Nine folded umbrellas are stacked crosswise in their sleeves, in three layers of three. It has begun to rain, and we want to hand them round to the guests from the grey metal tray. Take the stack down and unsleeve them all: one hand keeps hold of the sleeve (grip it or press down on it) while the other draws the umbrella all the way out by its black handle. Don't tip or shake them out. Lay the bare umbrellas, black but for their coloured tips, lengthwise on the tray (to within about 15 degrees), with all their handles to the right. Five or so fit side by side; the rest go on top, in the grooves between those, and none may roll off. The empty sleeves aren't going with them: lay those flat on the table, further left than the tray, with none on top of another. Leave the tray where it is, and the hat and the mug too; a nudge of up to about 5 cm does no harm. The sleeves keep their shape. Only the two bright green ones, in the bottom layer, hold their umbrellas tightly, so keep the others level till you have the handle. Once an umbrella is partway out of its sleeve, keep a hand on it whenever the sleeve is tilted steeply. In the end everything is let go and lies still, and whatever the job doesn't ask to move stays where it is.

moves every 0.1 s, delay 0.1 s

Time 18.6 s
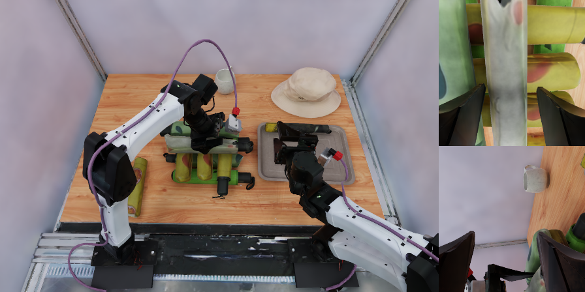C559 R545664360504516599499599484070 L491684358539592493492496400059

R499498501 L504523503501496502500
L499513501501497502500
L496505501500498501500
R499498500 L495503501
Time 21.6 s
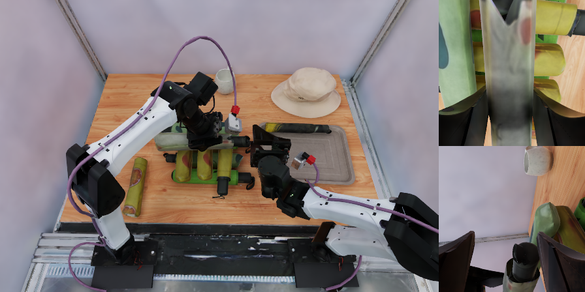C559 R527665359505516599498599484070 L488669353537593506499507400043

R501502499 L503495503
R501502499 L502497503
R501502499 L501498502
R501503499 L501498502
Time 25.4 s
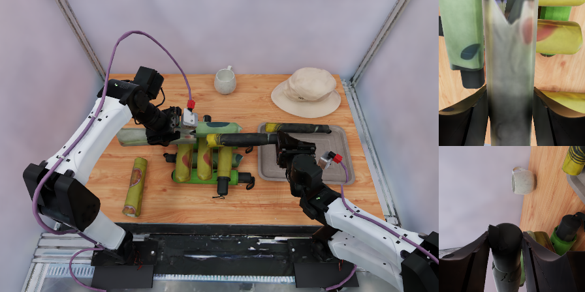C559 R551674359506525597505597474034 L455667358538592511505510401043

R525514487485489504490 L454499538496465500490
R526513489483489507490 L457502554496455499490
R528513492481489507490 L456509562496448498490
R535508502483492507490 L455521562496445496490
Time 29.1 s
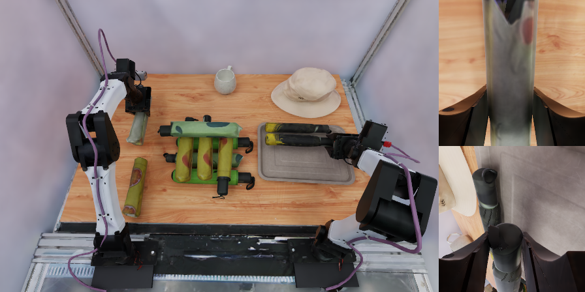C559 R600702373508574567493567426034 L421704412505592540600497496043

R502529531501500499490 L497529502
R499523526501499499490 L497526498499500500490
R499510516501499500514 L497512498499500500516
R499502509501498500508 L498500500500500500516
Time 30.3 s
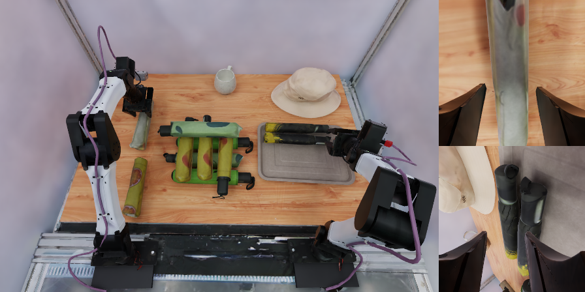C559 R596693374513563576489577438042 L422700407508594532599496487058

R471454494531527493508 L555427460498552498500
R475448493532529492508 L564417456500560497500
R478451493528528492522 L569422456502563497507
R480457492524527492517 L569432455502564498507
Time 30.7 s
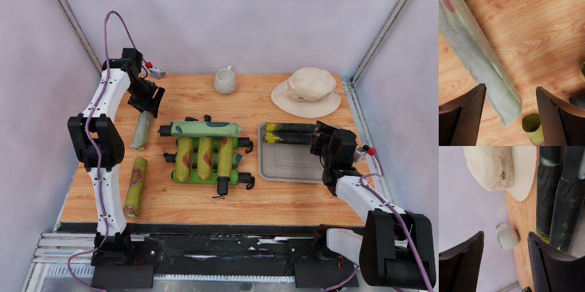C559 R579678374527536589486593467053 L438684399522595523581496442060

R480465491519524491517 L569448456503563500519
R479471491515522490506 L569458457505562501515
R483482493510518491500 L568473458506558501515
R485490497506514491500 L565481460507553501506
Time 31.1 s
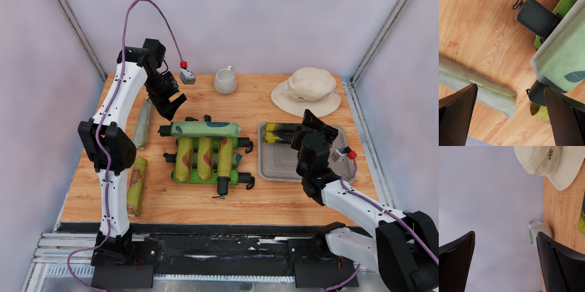C559 R565666373537516592488598488070 L459675389529595510535499406079

R494496500502510492500 L553485463506543499500
R498500501499507493500 L542488468504533498500
R501505501497505493500 L526488479503521497500
R502509501495504492500 L515488486502512496500
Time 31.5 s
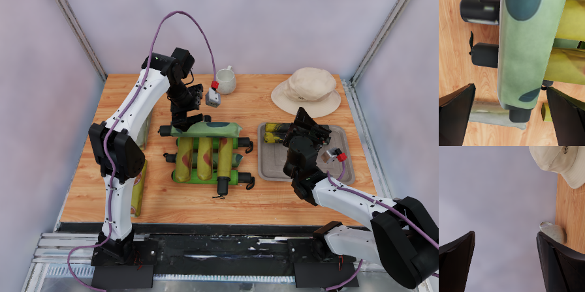C559 R562662373541510590487599494070 L473676379529596501498502400082

R502512501494504492500 L506486491501506496500
R502513501494503492500 L503484492501503496500
R501513501494503492500 L503483492501502495500
R501513501494503492500 L503483492501502496500
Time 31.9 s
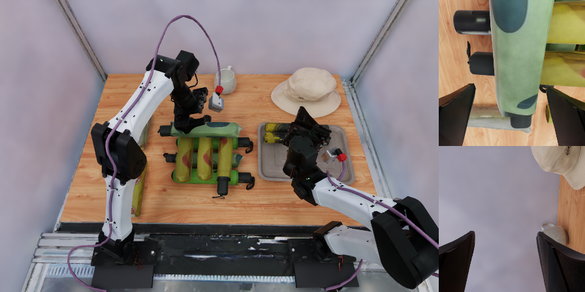C559 R562662373542510590488599494070 L474676379529596501495502400082

R501511501494503493500 L504483492501502496500
R502507500496502495500 L503484492501502496500
R502504500498502497500 L502487493500501497500
R501504499 L500493494
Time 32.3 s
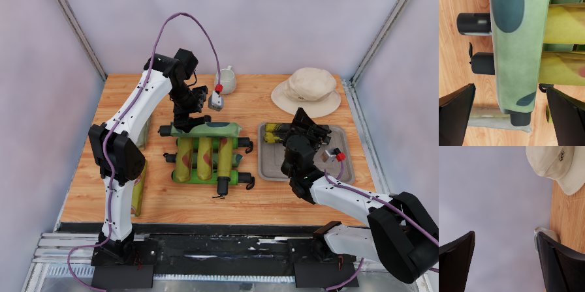C559 R563664373545511589493599491070 L475672378532595502494504400082

R500504499 L500499496
R500502499 L500503499
L500503501
L500503502
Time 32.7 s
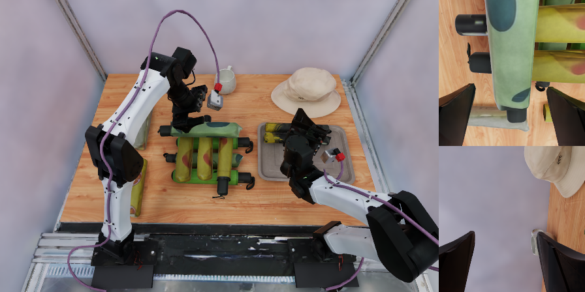C559 R563665373546512588494599490070 L475671376533595501494503400082

L500502502
L500502502
L500503502
L500503502
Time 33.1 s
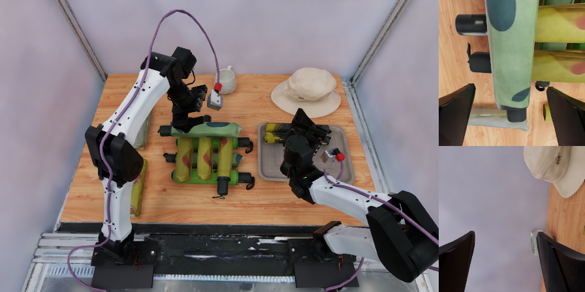C559 R563665373546512588494599490070 L475671376533594501494503400082

L500504502
L500504502
L500504501
L500504501
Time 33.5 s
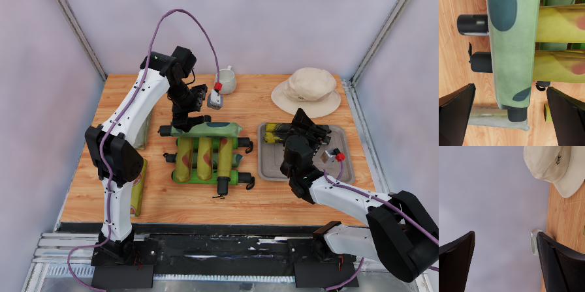C559 R563665373546512588494599490070 L475671376533594501494504400082

L505512508502499500500
L510518514506498498500
L513532513505498498500
L513541510503498499500
L514532506503498499500
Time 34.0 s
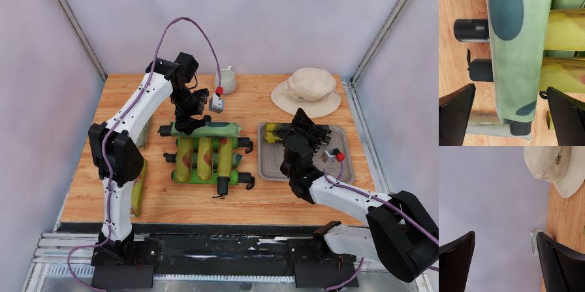C559 R563665373546512588494599490070 L476682378532595500494502400082

L515524505504499499500
L511518502503499499500
L506515499501498500500
L502509499
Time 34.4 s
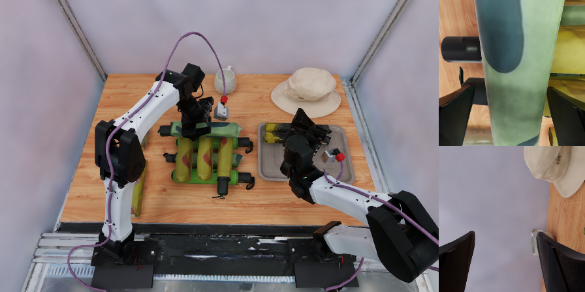C559 R563665373546512588494599490070 L479689378533594500494502400082

L501504500
hold
L501502499
L500502498
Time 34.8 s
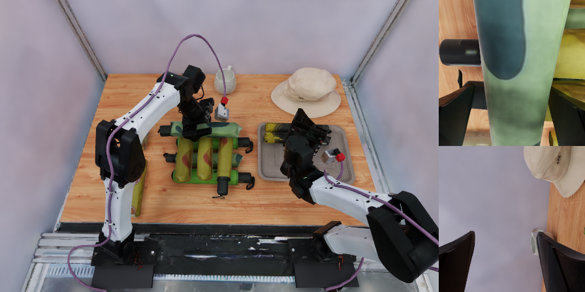C559 R563665373545512588494599490070 L480689378533594501495503400082

L500501498
hold
L500495501
L499494501
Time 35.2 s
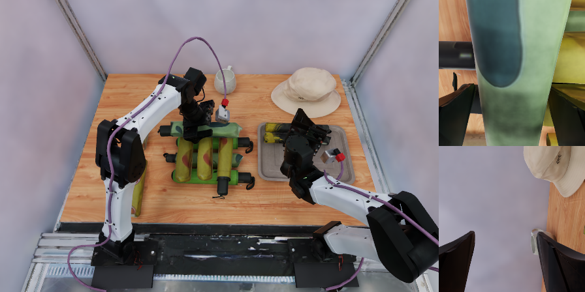C559 R563665373545512588494599490070 L480691377533595500496502400082

L499494501
L499495500
L500495500
L500495500
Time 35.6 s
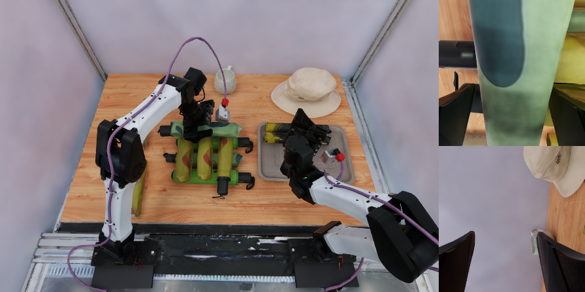C559 R563665373545512588494599490070 L480691378532595501496502400082

L500496500
hold
hold
hold
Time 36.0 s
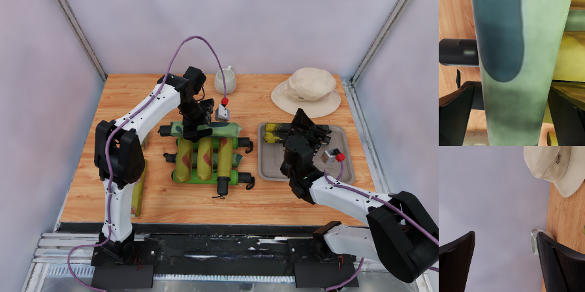C559 R563665373545512588494599490070 L480690378533594502496503400082

L500500500500501500460
L500500500500501500460
L497494491496500502460
L494488483493500504474
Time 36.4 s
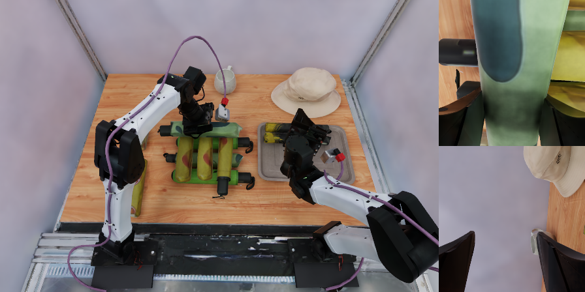C559 R563665373545512588494599490070 L480690378533594501496503400050

L493470482492497505475
L494453484494494505475
L500450497498486502490
L504458505501478499490
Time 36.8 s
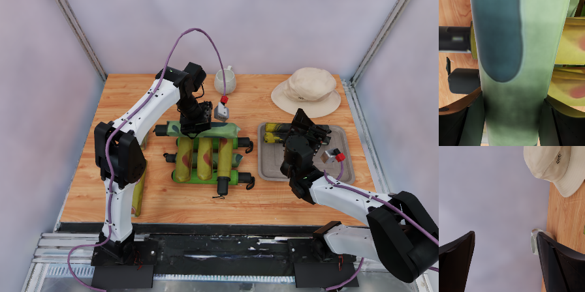C559 R563665373545512588494599490070 L478678374529596500500500400049

L506477509499467498490
L508491512498458496490
L509497513496451495490
L510496513497447494490
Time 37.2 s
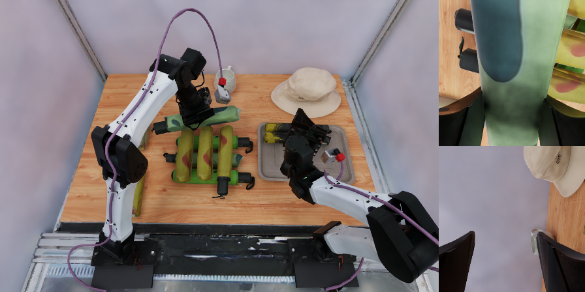C559 R563665373545512588494599490070 L479672375528596507531498405049

L511492515498445492490
L512489517500443491490
L514484519501443489490
L514482520503442488490
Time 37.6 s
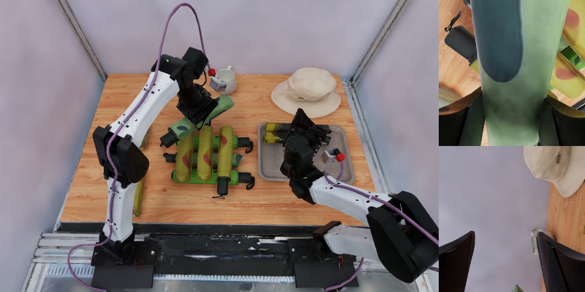C559 R563665373545512588494599490070 L480671376524596515573492432049

L515483522503443486490
L515487522503443486490
L517486524505443484490
L518485527507443483490
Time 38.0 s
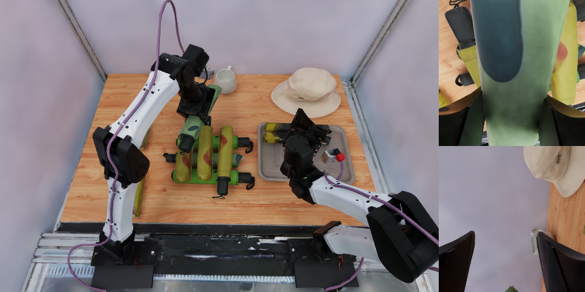C559 R563665373545512588494599490070 L482670378520595524596485478049

L519485530510443481490
L519483532511443480490
R500499500 L519479535515444479490
R500498501501501501500 L519470539519444478490
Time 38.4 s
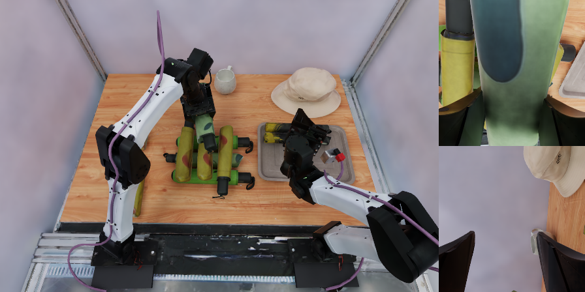C559 R563665373545512588494599490070 L487674382513594532593477528049

R493498504502502502500 L520469543523445478490
R486498508503502503500 L519469544525445477490
R467503517501501502500 L520472546528447479490
R452504525501500501500 L519474547529449480490
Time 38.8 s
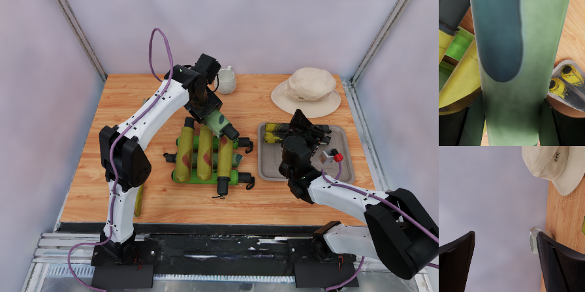C559 R559667374545513589494599488070 L491676388504589546568464564049

R444502529502499502500 L520473546529456483490
R444502528502500502500 L519475545529461485490
R459499521503501502500 L516481538523472490490
R471497516503501502500 L513488533518480493490
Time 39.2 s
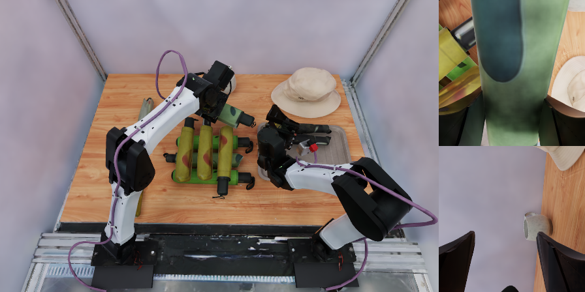C559 R541670384540514591495599487070 L497674393495580559540447575049

R487497508502502501500 L508490529514487495490
R495496505502503502500 L505484528514490496490
R498495503502503502500 L503476527514493496490
R498496503502503501500 L503473527515494497490
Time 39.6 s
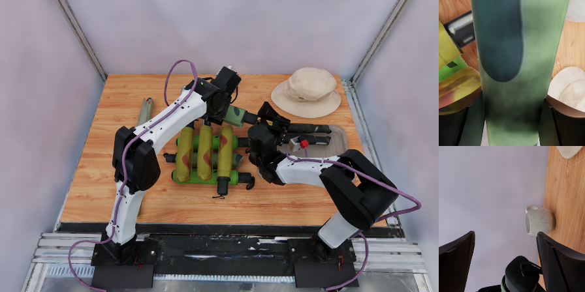C559 R538670385540514591495599487070 L498678393492581559535447578049

R498497502501503501500 L504474526514495497490
R498498502 L503474526514495497490
R498498502 L503476524513495497490
L502484518510496498490
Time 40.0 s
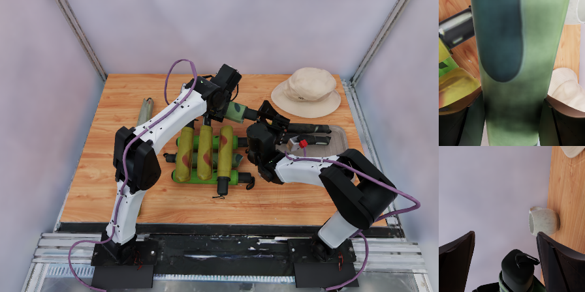C559 R538669386541513590493599489070 L499673397492576564532441574049

R501503500 L500493511506497499490
R500502500 L500500505
L500503502
L500503500
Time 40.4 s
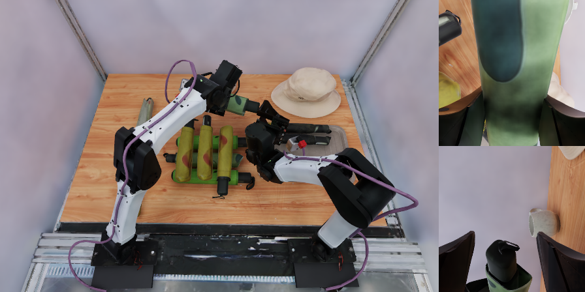C559 R538669386542513590493599489070 L500671400491572568529436571049

L500502499
hold
hold
hold
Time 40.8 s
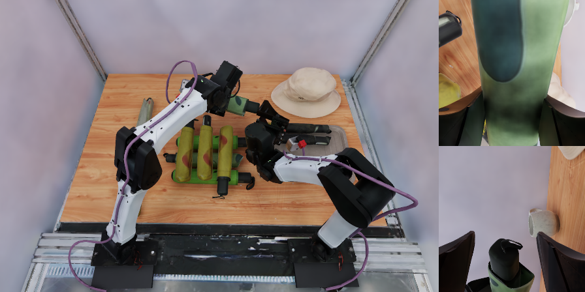C559 R538669386542513590494599488070 L500671400490573568529437572049

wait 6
R494503503500501499494 L500499499
R488505506499502499494 L501498499500500499490
R480505510499503499488 L501498499
R478503512500503499492 L501498499
R482501510500503500494 L500498499
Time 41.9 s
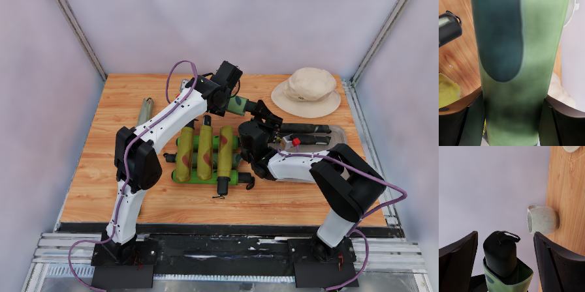C559 R530670390542513590494599488058 L500671400490573568529437572049

R487501507 L500498499
R496499503500501500500 L501498499
R501497502 L501498499
R504499500500500499460 L500498499
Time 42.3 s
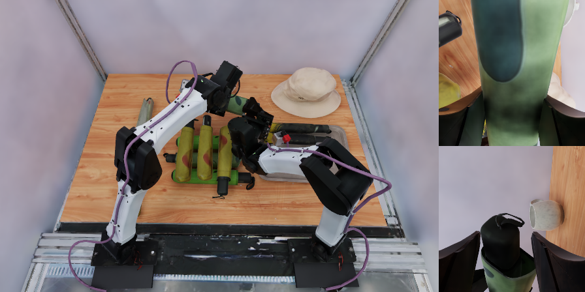C559 R527670391542513590493599489057 L500671400490573568529437572049

R504499500500500499460 L500498499
R504499500500500499464
R504499500501500500474 L500498499
R504499500501500500474
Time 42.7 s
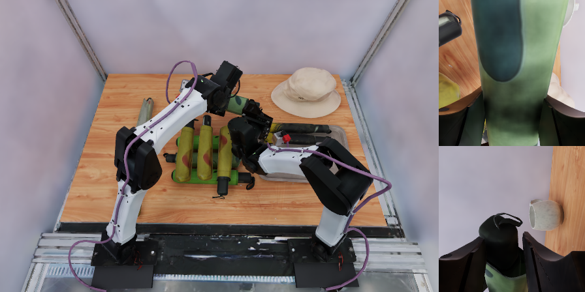C559 R527670391542513590494599488037 L500671400490573568529436572049

R504499500501500500474
R506496499501499500490 L498496503501503499490
R509494498502497501490 L495493507502504498490
R520493493502496501490 L483493512503505498490
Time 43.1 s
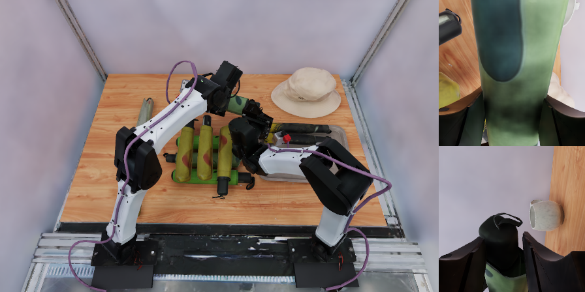C559 R528670391542512590494599489037 L500672400492573568528437572049

R531492489502496502490 L471490516503505498490
R547490484502497502490 L448486523504504500490
R561487482503500502490 L427481532506500502490
R567491480501500501490 L415484534506500504490
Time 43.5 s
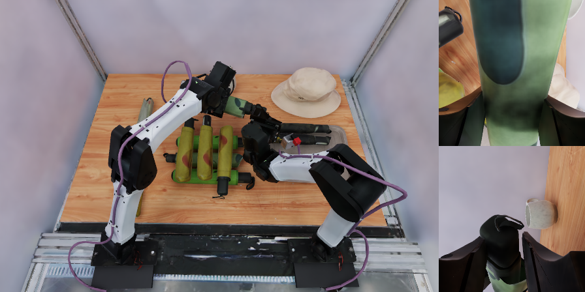C559 R537671386535513593494599488036 L496673402501575566531437571050

R569497478500501499490 L411489533504499506490
R563513478493498500490 L419502520497505508490
R555527477487495501490 L432514507490511510490
R544537476481489503490 L446521492483522511490
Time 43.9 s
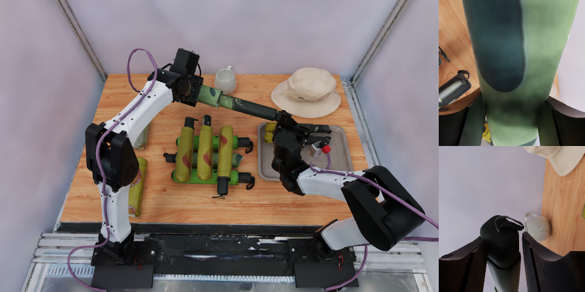C559 R559677377538521590498598478036 L471668412497573568532436570049

R529529477482483512490 L462531477476534513490
R518510481487480519490 L472538468471543516490
R514498484491478521490 L474548465468548519490
R515499482490477518490 L473563468467550523490
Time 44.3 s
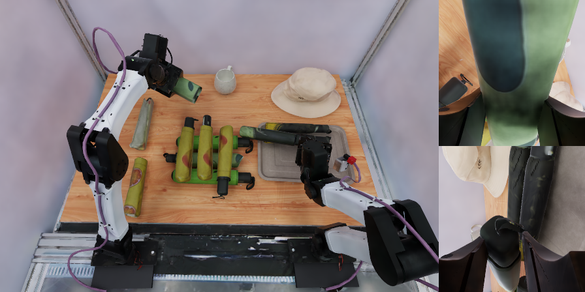C559 R575692366528548583497587451036 L459662413506576564556444561049

R517501480489477516490 L469573469467550526490
R523505482487479512490 L467578474471548530490
R531507485487481509490 L466576479476547532490
R534505499491486505490 L470577484481545531490
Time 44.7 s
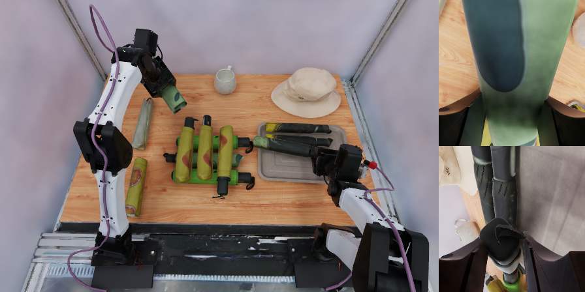C559 R587700356512567574491575434036 L450672411506586550588471539049

R534504511494489501490 L473578489486543530490
R519501514499491500490 L476587485486536525490
R511495515502493499490 L478590481485529521490
R505492510503495498490 L484568479487519514490
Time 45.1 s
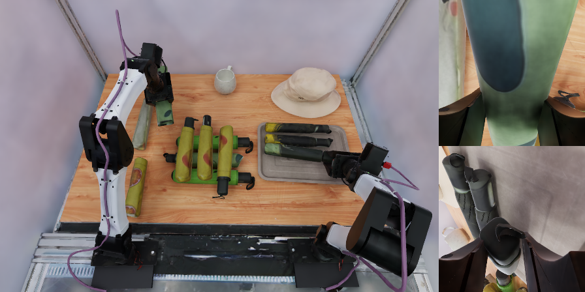C559 R596704357506573568491568428036 L444692408501592540600496507049

R504491508503496498490 L489545480490512508490
R504491508503497497490 L492528484492507505490
R504491507503497497490 L494521484492505503490
R504492507503498498490 L495517485492504502490
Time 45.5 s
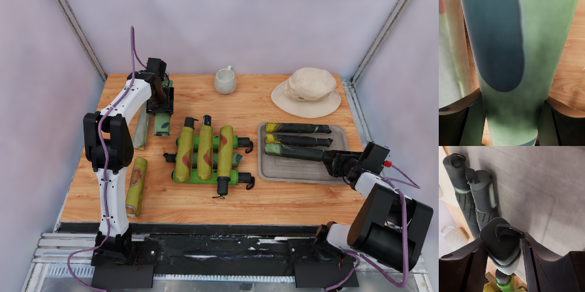C559 R596704357505573568492568428036 L442700407498592539600502500049

R504492507503498498490 L495516484492503502490
R504493506502498498490 L495517483491502502490
R503494505 L496517482491502502490
R503495504 L496516483491502501490
